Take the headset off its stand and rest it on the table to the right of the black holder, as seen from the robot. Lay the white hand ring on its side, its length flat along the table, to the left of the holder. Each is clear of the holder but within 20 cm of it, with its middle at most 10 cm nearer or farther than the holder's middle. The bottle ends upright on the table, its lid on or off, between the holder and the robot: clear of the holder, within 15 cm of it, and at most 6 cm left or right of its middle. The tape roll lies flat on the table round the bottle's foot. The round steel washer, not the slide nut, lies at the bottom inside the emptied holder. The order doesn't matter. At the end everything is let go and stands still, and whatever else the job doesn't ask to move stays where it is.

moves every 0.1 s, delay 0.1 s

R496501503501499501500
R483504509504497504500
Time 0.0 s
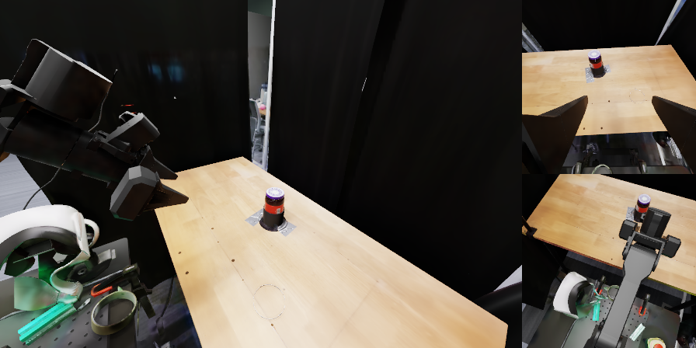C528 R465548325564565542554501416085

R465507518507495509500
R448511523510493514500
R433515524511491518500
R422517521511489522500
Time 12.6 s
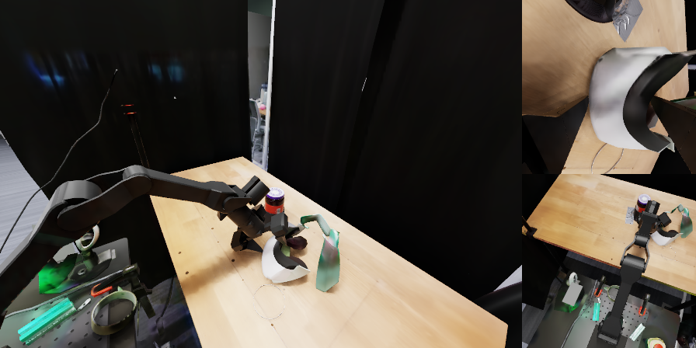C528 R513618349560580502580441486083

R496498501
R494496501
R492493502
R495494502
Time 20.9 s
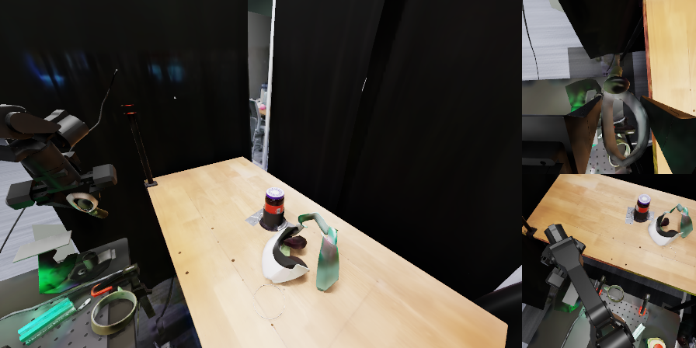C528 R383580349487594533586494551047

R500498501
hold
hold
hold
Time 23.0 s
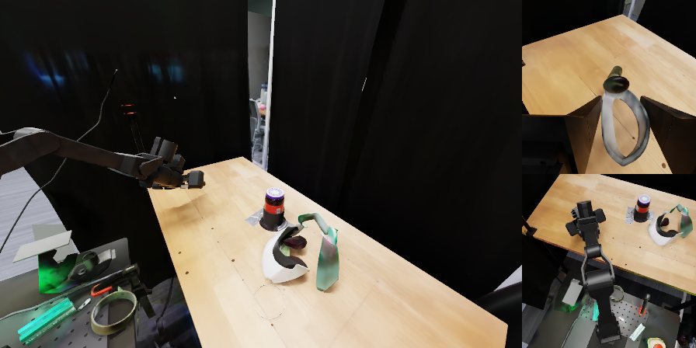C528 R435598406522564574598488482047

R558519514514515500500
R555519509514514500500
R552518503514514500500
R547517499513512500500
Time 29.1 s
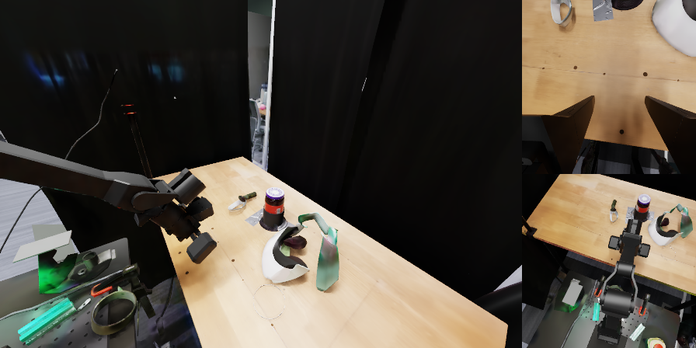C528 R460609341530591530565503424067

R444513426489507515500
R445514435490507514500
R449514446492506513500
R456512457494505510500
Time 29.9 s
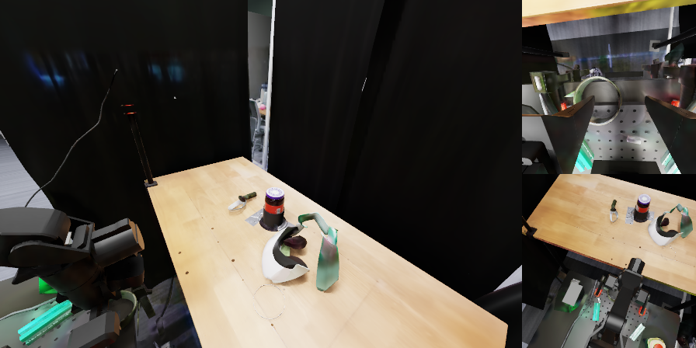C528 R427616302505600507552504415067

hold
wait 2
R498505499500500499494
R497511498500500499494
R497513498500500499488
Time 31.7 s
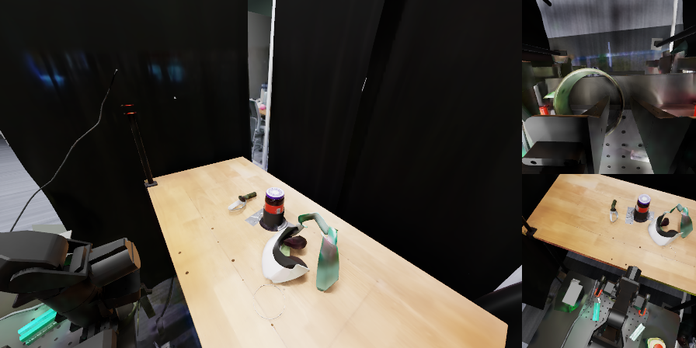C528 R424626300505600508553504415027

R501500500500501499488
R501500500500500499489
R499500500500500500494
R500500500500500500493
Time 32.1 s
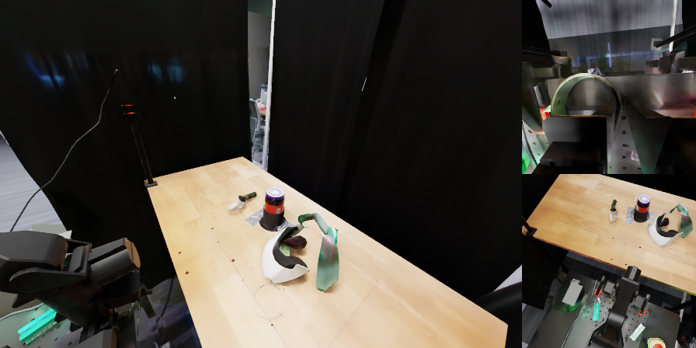C528 R424626300506600508552504415007

hold
hold
hold
R498494499
R498488499
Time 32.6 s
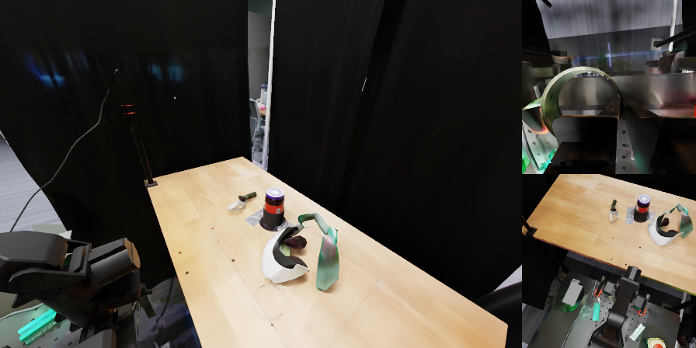C528 R424626300506599508552504415002

R499491499
R499491500
R499488500
R500490500
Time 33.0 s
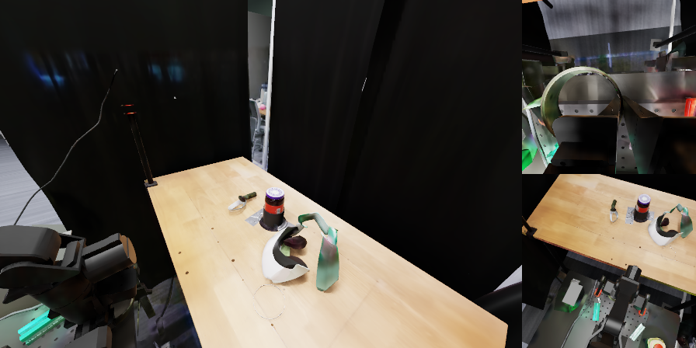C528 R423622299506600508553504415002

R499490499
R499487499
R499490499
R499491500
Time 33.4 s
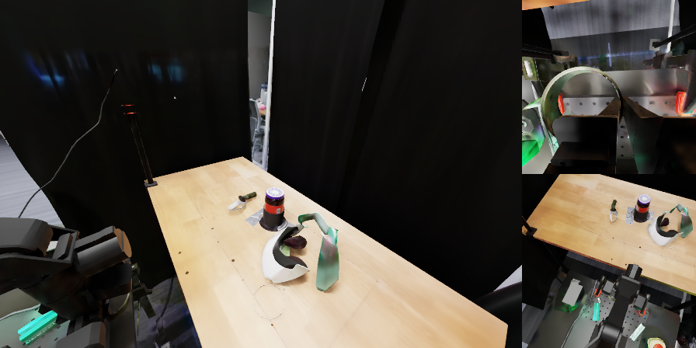C528 R422617299506600508553503415002

R499488500
R499492500
R501497500
hold
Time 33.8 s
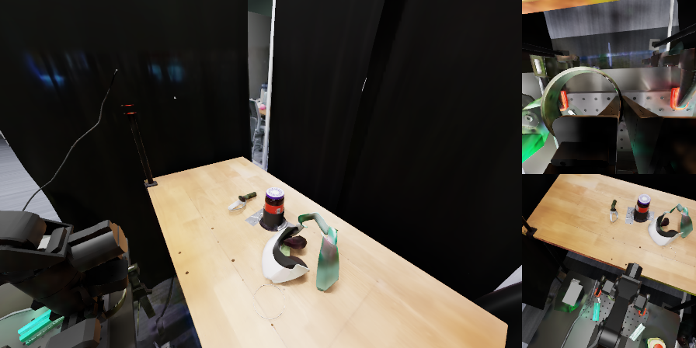C528 R422614299506600508553503415002

hold
hold
hold
R502498502
R508495506501500499500
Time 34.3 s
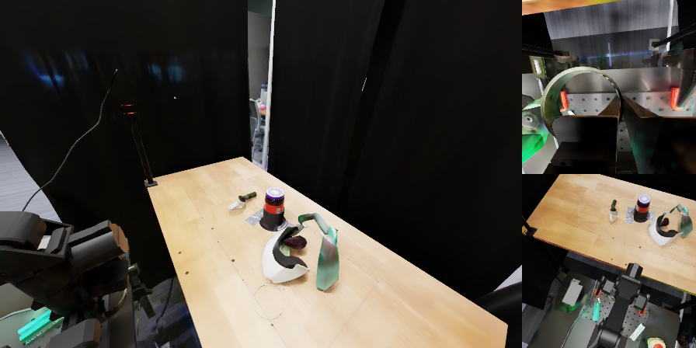C528 R422614299506600508552504415002

R517491511501499498500
R526488518500498497500
R533485524500497495500
R539484529500497494500
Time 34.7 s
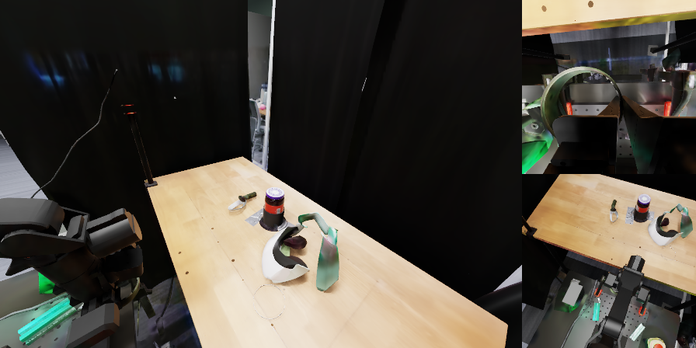C528 R430610304509599508554502416002

R545485535501496494500
R549488540501496494500
R551490544501496493500
R552494547501496493500
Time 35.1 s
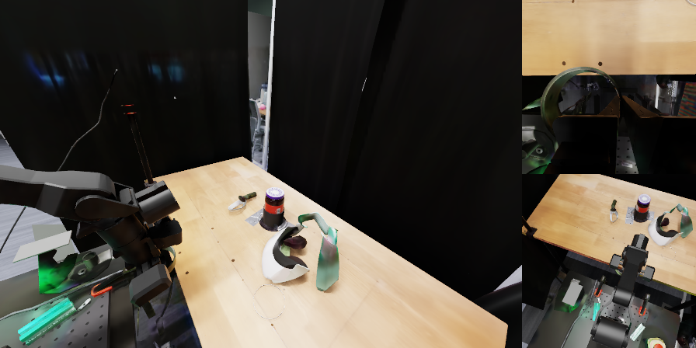C528 R446606317516598510558499419002

R553498549501496493500
R551502551501496493500
R547507551501496492500
R544511550501496492500
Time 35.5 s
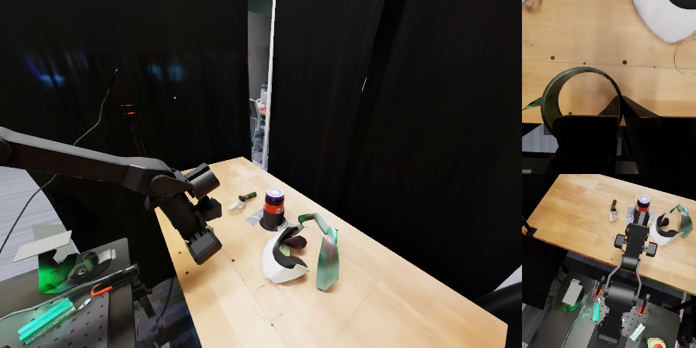C528 R468606340526596513563494422002

R539514548501496493500
R533515544501497494500
R528517538501498495500
R523516532501498496500
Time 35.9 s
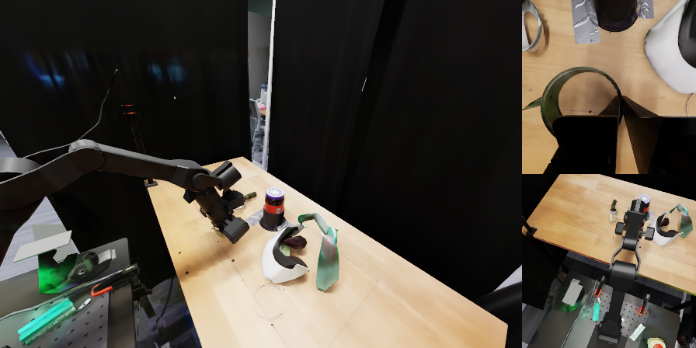C528 R482612357533593516566489425002

R517514526501498496500
R513510519501499497500
R507506511
R502503504
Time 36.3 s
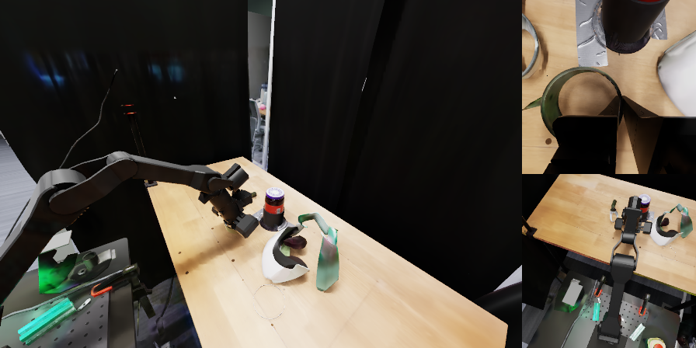C528 R489618368537591518567487427002

hold
hold
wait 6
R500503499496500500500
R500506498492500499500
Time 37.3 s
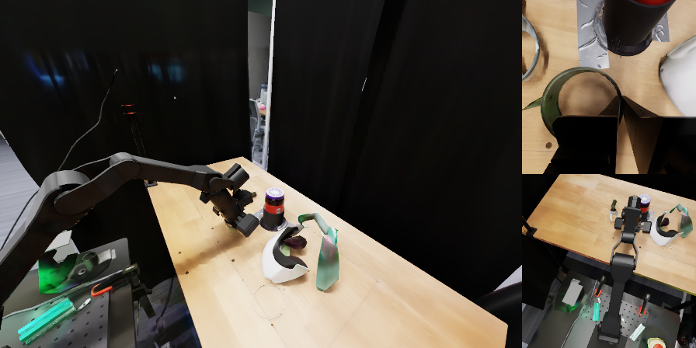C528 R489619369537591517567486427002

R500505498491500499500
R500504499493500499500
R499504500496500500500
R500506499
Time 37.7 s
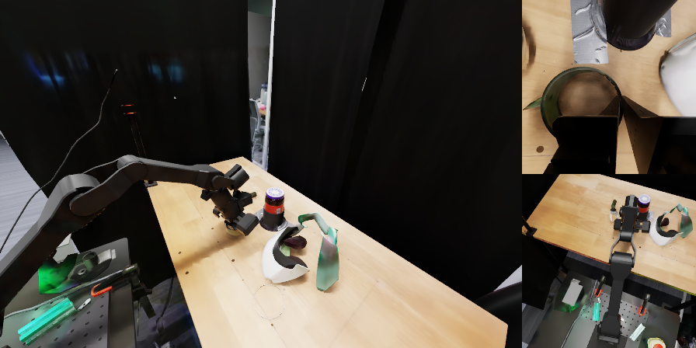C528 R489621368538592508567478429002

R500504500
R500503499
R499502500500500500523
R500501500500500500523
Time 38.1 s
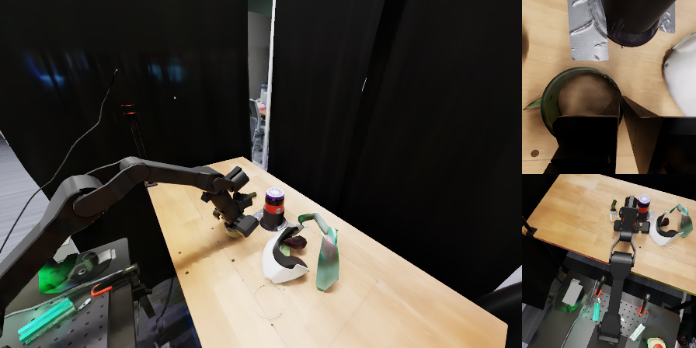C528 R489623367538592507567477429002

R500500501500500500514
hold
hold
hold
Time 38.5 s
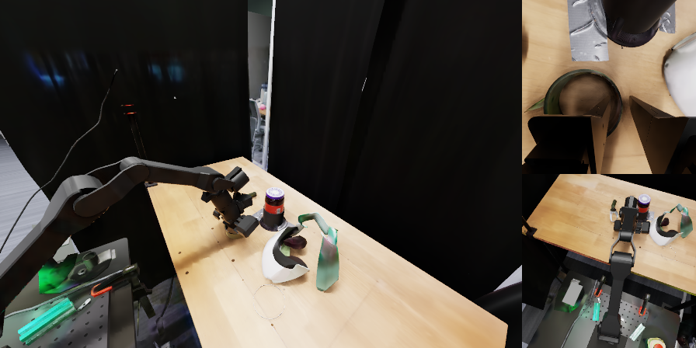C528 R489623368538592507567477429025

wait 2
R500494499500500500510
R500488499500500500510
R500486500502500498516
R500487501503500497509
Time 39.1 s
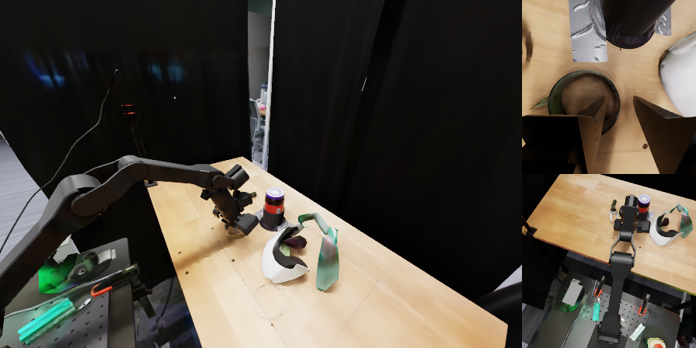C528 R489621367538592507567477429036

R500490501507500493521
R501488501510500489514
R501488501512500487525
R501487501512500486515
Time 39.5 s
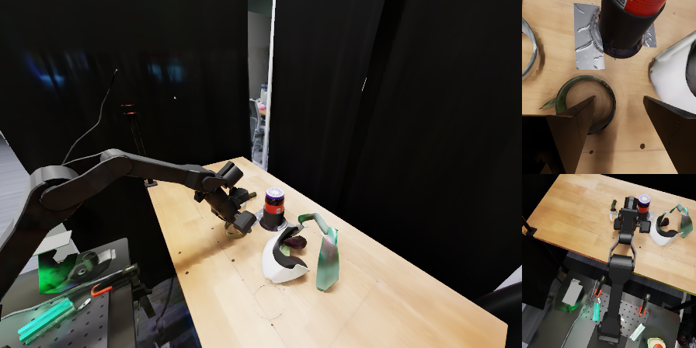C528 R489616368546587515565478427063

R501490500510500489517
R500492500508500492506
R500496501504500496505
hold
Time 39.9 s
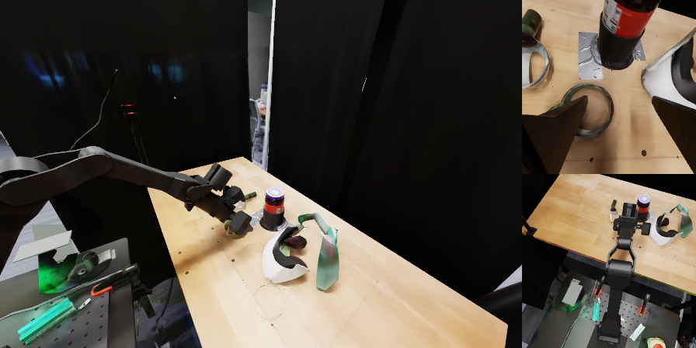C528 R490612368559576527561479424086

hold
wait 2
R506496505504500499500
R520486517513498496500
R536471528522496492500
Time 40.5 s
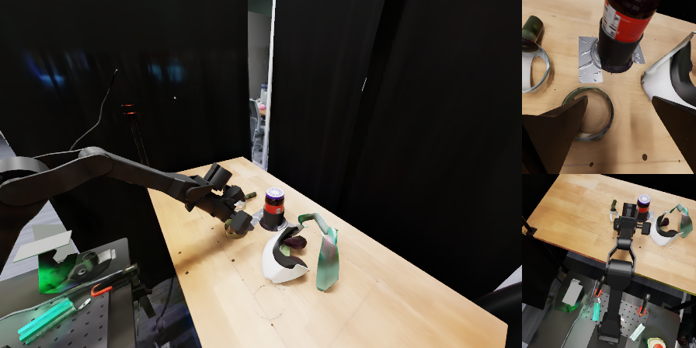C528 R492611370561574530561481423086

R543460531527494489500
R538459525525493488500
R525471515517495491500
R510488506507498497500
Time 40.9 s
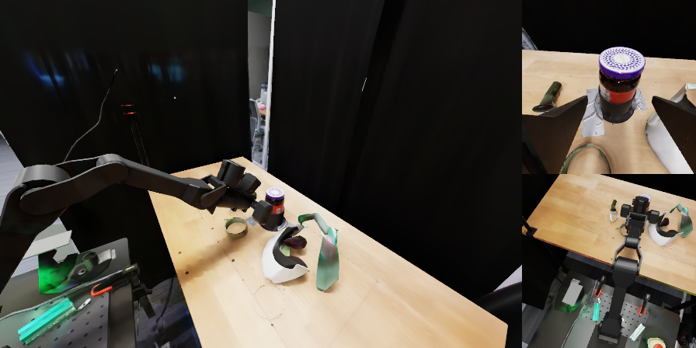C528 R507597381565551556565499424086

R502498502
hold
hold
hold
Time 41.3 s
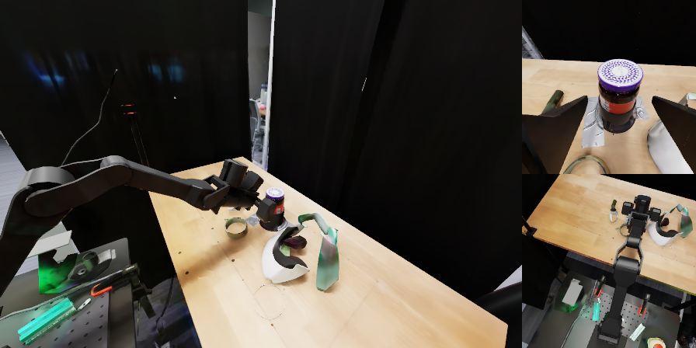C528 R508596382566548558566501425086

R504501502
R507504506
R508505508
R508506508
R508505508
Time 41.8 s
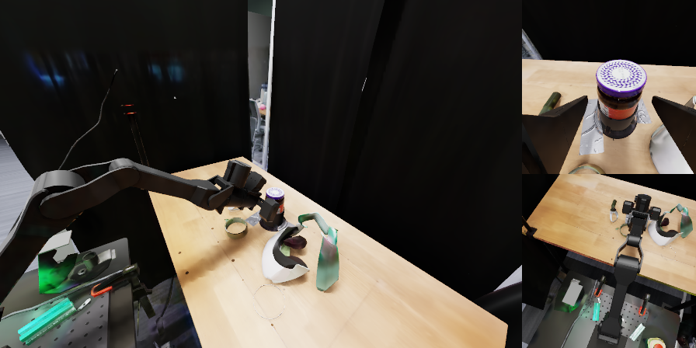C528 R511597384566548558566501425086

R508505509
R508504508
R509505507
R507505506
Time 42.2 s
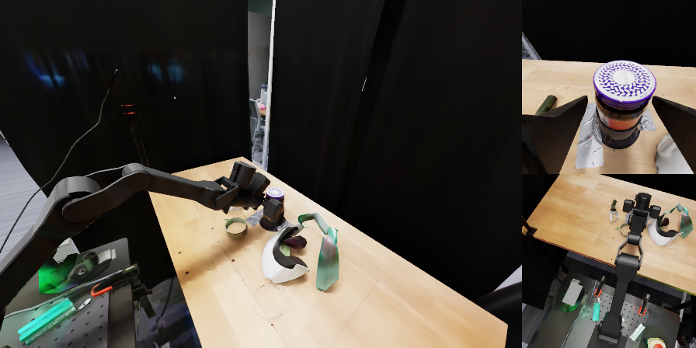C528 R514600387566548558566501425086

R505503505
R503502504
R503501503
R502502501
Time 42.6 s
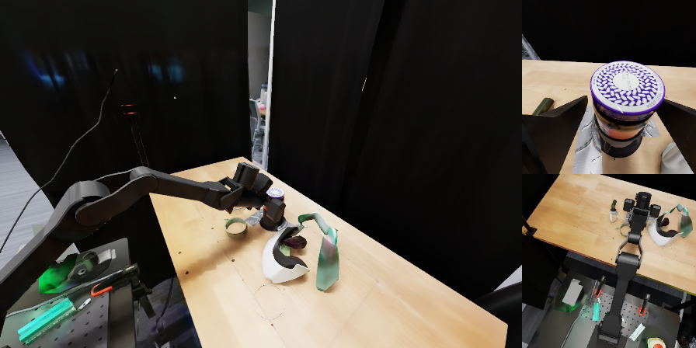C528 R516601389566548558566501425086

R501501501
R500500501500500499460
R501500500500500500460
R500501501500499500460
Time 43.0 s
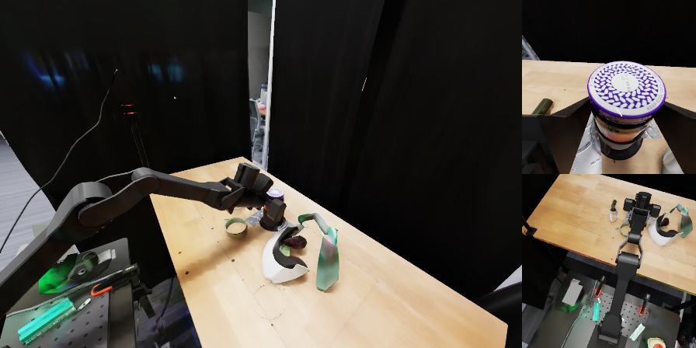C528 R517601389566548558566501425068

R500500500500500500460
R500501499500500500460
R500501500500500500460
R500494501
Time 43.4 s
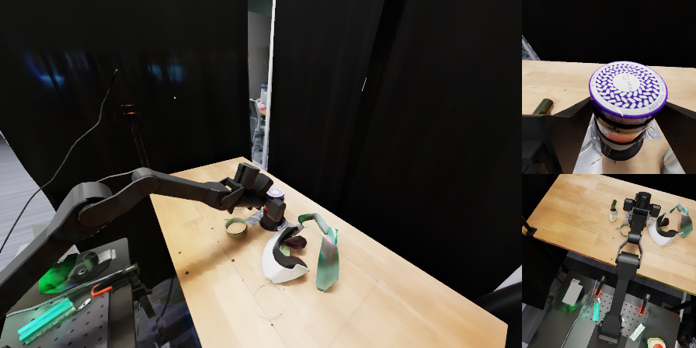C528 R517601390566548558566501425066

R500488501501500499490
R500486501
R501484500
R501480500
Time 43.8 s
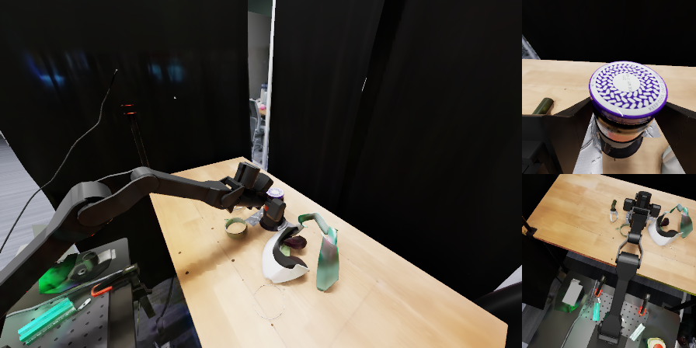C528 R516601389565549558566501425066

R500479501
R501480500
R501480500
R501480500
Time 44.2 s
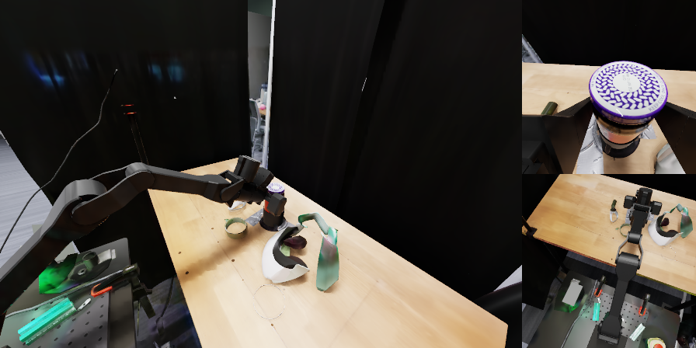C528 R516596389565549558566501425066

R500478501
R501479500
R501480500
R500479501
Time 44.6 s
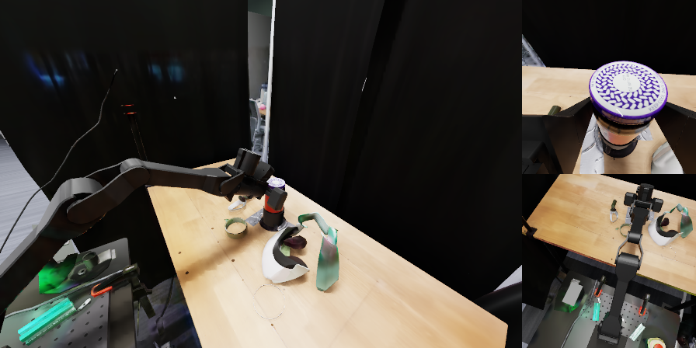C528 R516591389565549558566501425066

R500480500
R500480500
R500479501
R500480500
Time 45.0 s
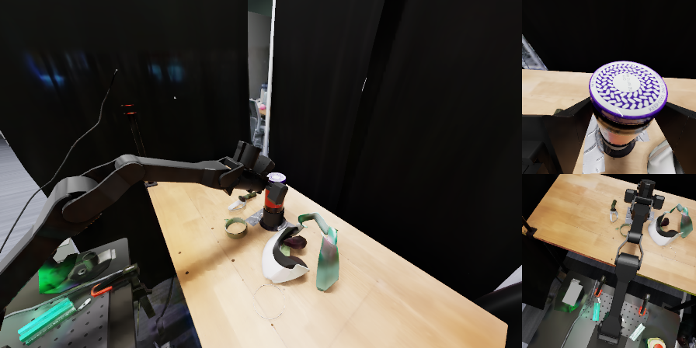C528 R516586389565549558566501425066

R500484500
R500490501
R500492501
R501492500
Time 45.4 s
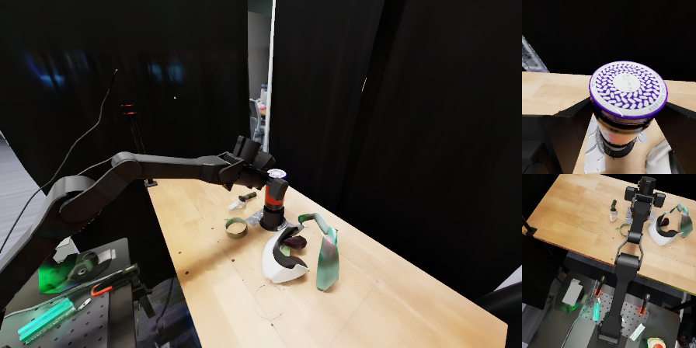C528 R517583389565549558566501425066

R501492500
R501494500
R500494501
R500495501
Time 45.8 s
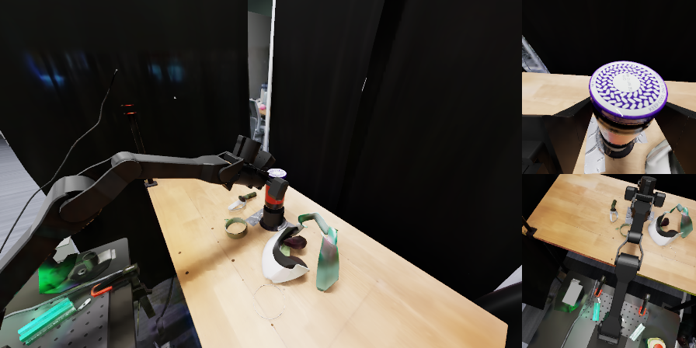C528 R517582390565548558566501425066

hold
hold
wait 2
R498500499
R492500498
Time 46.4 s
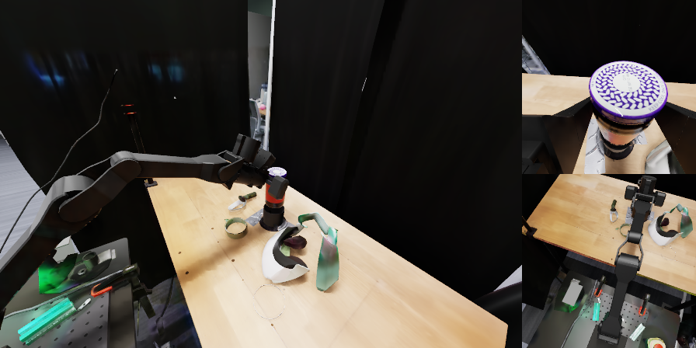C528 R517581390566548558566501425066

R485501498500498500490
R477502497
R471503493500497500490
R466504491
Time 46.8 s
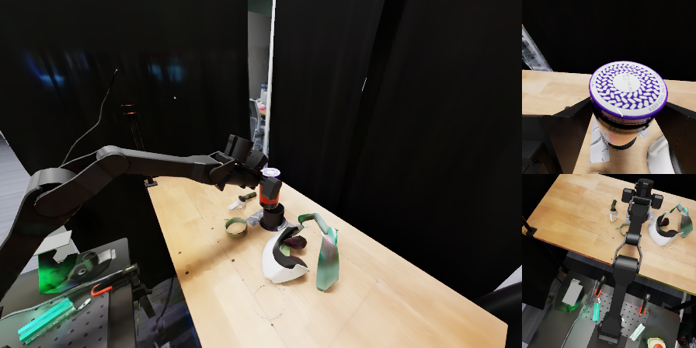C528 R510581388564548560568501426066

R463506488500497501490
R461508486500497501490
R461509484500497500490
R463509484500497500490
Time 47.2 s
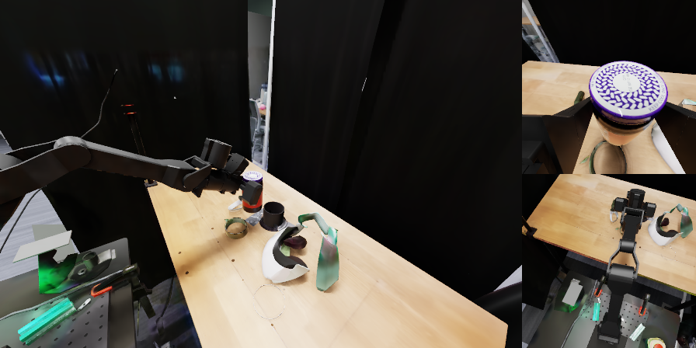C528 R495582383562548562571501429066

R469509485
R476508488499498501490
R486505492
R494502497
